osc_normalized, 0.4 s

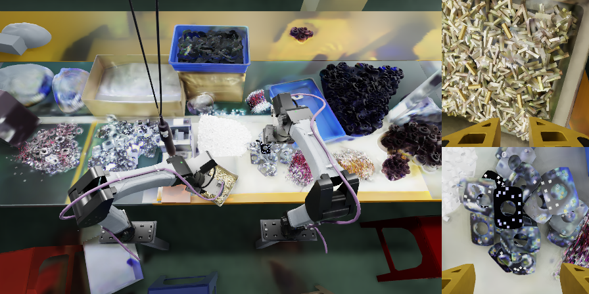R 313 -261 166, 25 0 -97, 1 -100 0, 53. L 168 11 68, 11 -28 -95, -91 36 -21, 14. Camera -123 -38 952, 46 -1 -89, -1 -100 1

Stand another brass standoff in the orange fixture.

[0.000, 0.000, 0.000, 0.000, 0.000, 0.000, -0.14, -0.033, -0.165, -0.026, -0.291, 0.177, 0.296, 0.69]
